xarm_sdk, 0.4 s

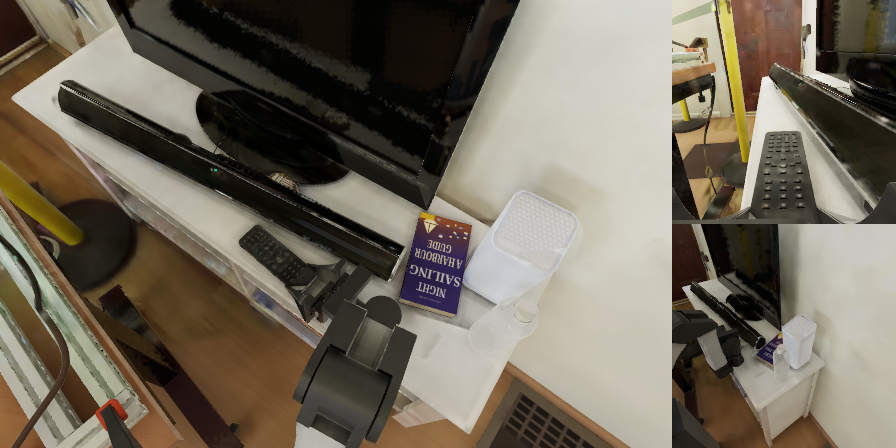R 340 221 14, 9 100 -2, 100 -9 -2, 52. Camera 145 20 777, 38 25 -89, 58 -81 2
arm.set_servo_cartesian([340.1, 221.1, 14.1, -137.9, -88.4, 42.8])
arm.set_gripper_position(603)

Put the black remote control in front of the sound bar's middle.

arm.set_servo_cartesian([327.6, 221.9, 53.7, -162.8, -86.1, 67.5])
arm.set_gripper_position(127)
